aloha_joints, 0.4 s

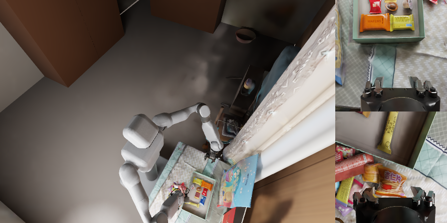R joints 19 59 -104 96 129 -26 37, 355 -153 48, 2 -3 -100, 45 -89 4, 81. L joints -33 -42 108 -81 -43 12 39, 461 301 130, 0 -20 -98, -100 -8 2, 56. Camera 367 -347 1858, -25 47 -84, 88 47 0
[-0.573, -0.725, 1.889, -1.408, -0.752, 0.211, 0.686, 0.64, 0.326, 1.034, -1.819, 1.668, 2.243, -0.456, 0.653, 0.93]

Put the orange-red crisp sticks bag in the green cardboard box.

[-0.573, -0.725, 1.889, -1.408, -0.752, 0.211, 0.686, 0.64, 0.336, 1.066, -1.867, 1.651, 2.256, -0.423, 0.621, 0.91]
